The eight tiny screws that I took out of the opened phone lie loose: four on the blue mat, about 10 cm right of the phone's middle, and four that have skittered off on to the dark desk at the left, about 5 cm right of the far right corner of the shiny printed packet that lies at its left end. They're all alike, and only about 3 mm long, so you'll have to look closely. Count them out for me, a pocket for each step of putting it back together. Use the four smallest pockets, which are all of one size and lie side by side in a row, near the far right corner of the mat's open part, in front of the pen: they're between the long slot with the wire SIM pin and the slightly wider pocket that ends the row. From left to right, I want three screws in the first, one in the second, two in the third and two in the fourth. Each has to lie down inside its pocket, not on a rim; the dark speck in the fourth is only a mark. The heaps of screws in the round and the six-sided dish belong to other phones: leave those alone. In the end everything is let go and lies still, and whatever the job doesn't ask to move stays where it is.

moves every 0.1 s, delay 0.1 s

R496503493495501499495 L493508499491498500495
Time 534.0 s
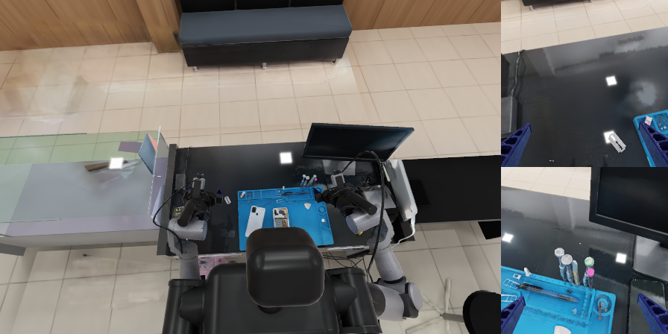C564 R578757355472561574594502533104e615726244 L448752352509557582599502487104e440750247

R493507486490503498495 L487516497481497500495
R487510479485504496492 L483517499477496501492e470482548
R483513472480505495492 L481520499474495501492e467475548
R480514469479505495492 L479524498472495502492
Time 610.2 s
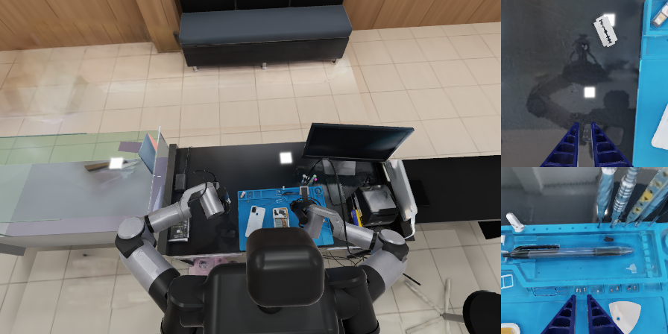C564 R558798349497579561600500505012e612717277 L458781330499598517600500506014e405701286

R517485479
R512495484
R502498496
R499499501
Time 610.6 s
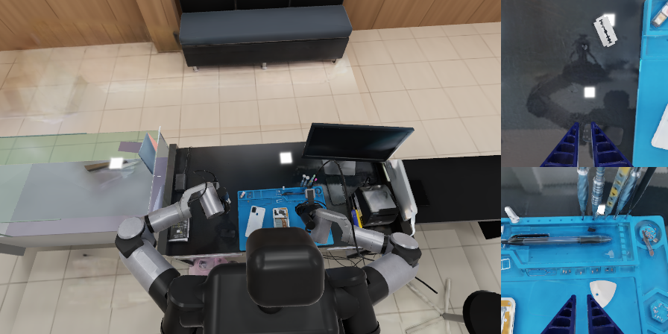C564 R563793344497579561600500506012e618712274 L458781330499598517600500506014e405701286

hold
hold
hold
hold
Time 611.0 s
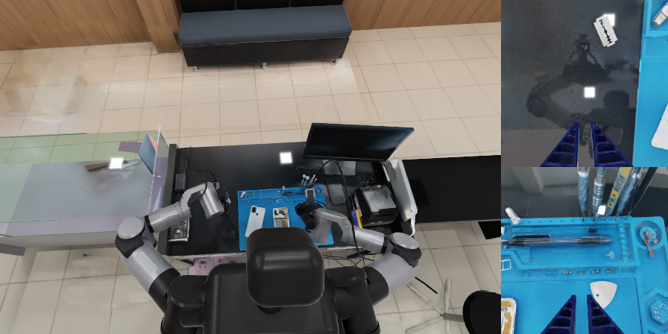C564 R562793344497579561600500506012e618712274 L458781330499598517600500506014e405701286

hold
hold
hold
hold
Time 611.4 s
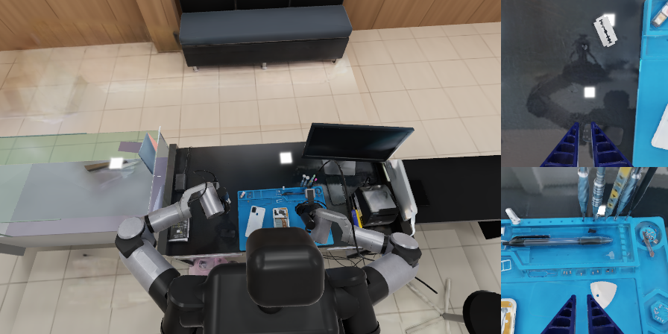C564 R562793344497579561600500505012e618712274 L458781330499598517600500506014e405701286

hold
hold
hold
hold
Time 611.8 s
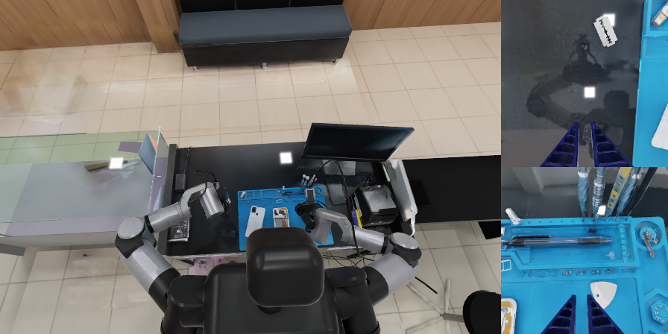C564 R562793344497579561600500505012e618712274 L458781330499598517600500506014e405701286

done
